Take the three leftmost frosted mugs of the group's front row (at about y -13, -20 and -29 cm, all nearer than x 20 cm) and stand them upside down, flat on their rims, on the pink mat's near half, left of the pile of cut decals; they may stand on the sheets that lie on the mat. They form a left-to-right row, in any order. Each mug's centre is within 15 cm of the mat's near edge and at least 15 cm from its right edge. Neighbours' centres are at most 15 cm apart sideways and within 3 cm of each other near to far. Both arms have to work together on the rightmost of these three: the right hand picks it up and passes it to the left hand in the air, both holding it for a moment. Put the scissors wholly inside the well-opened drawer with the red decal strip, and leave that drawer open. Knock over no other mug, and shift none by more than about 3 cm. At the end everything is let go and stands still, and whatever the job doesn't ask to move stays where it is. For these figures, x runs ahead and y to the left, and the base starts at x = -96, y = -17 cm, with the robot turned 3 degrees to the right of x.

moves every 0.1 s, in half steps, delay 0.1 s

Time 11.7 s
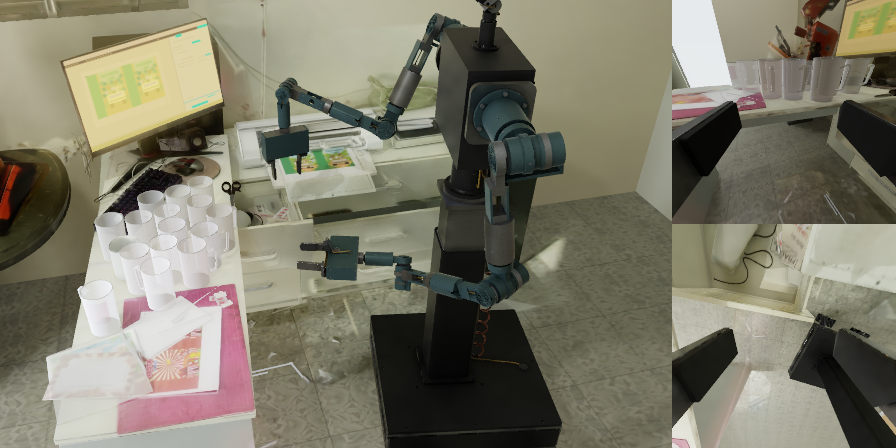C534 R456783745500600500591500543080e537736737 L473784633400500507507500600080e591756561 E500543

B519498500
B519498500
B519499500
B519499500
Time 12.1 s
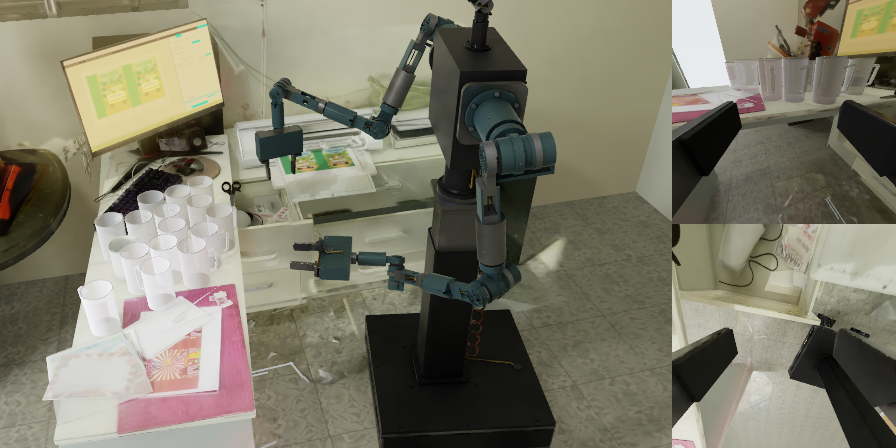C534 R452783745500600500591500543080e533736737 L468784633400500507507500600080e586756561 E500543

B519499500
B519499500
B519498500
B519498500
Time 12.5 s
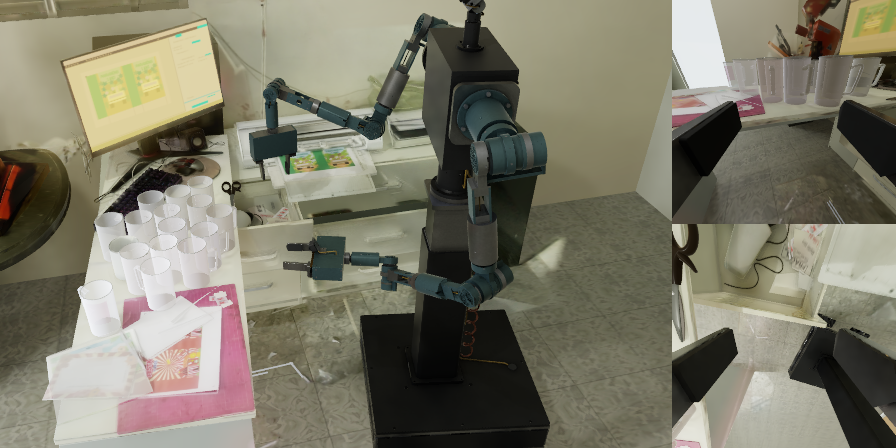C534 R447783745500600500591500543080e528736737 L463784633400500507507500600080e581756561 E500543

B520498500
B520498500
B520498500
B519499500
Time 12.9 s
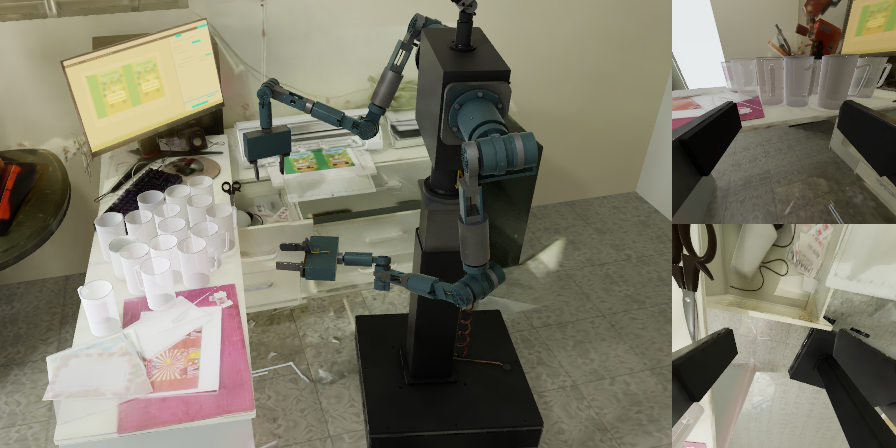C534 R442783745500600500591500543080e523736737 L458784633400500507507500600080e576756561 E500543

B519499500
B519499500
B519498500
B519498500
